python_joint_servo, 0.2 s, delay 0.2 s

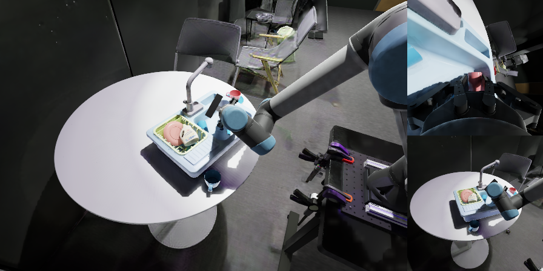R joints -181 -51 108 -179 -135 -12, 653 -53 74, 35 -72 -60, -20 -68 70, 40. Camera 436 586 658, 30 -60 -74, -89 -45 0
arm.servo_j([-3.158, -0.883, 1.891, -3.118, -2.364, -0.207])
arm.gripper.move(0.040)

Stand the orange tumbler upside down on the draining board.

arm.servo_j([-3.162, -0.880, 1.888, -3.121, -2.361, -0.212])
arm.gripper.move(0.000)
